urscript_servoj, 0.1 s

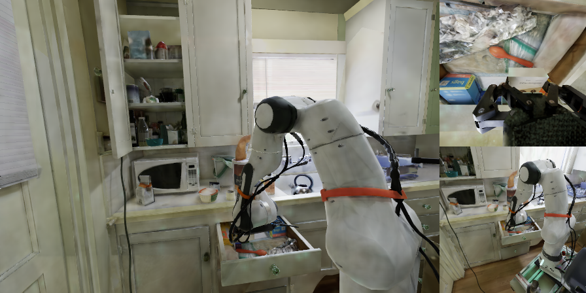R joints 2 22 -6 -150 7 192 8, 499 -66 -111, 34 -9 -94, 33 94 2, 79. Camera -92 417 440, 86 -51 -10, -51 -86 -4
servoj([0.0313, 0.3767, -0.1088, -2.6115, 0.1207, 3.3485, 0.1445])
rq_move(25)

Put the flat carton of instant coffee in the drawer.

servoj([-0.0604, 0.5068, -0.0715, -2.3933, 0.0783, 3.2696, 0.1374])
rq_move(142)
